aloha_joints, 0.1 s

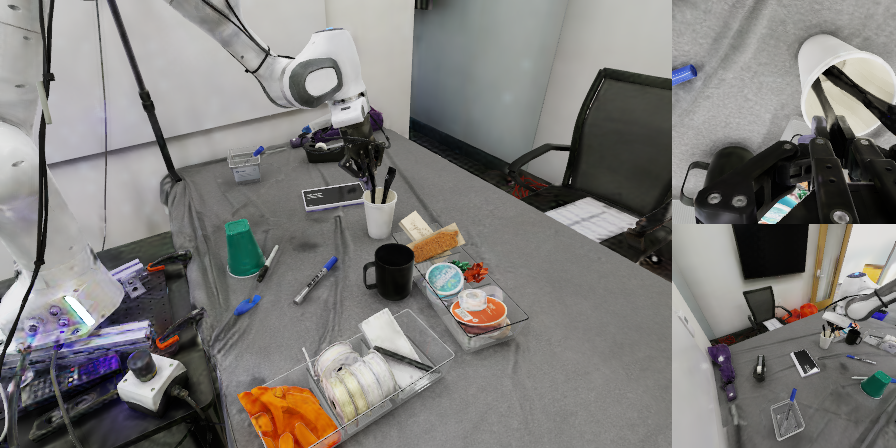R joints 16 27 -17 -112 -6 147 83, 658 -24 166, 15 -17 -97, 97 21 11, 8. Camera 248 -729 617, 33 75 -57, 89 -44 -6
[0.277, 0.478, -0.288, -1.963, -0.100, 2.570, 1.453, 0.09]

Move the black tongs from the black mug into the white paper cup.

[0.276, 0.491, -0.288, -1.967, -0.095, 2.608, 1.465, 0.00]
